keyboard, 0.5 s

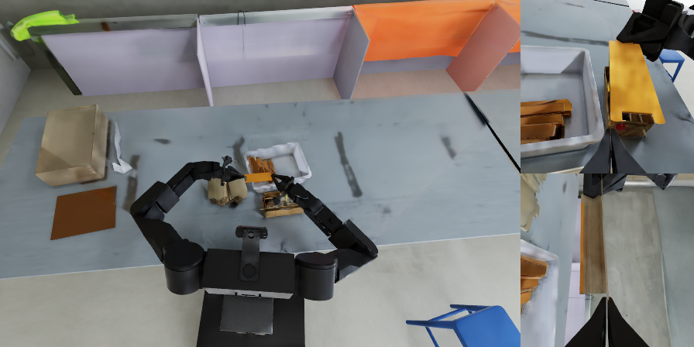R 69 1100 634, -75 1 66, -1 -100 0, 1. L -79 1120 644, 94 33 0, 6 -18 -98, 0. Camera 1333, 1 86 51, 100 -1 0

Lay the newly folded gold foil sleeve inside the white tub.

R> x1 L> z25
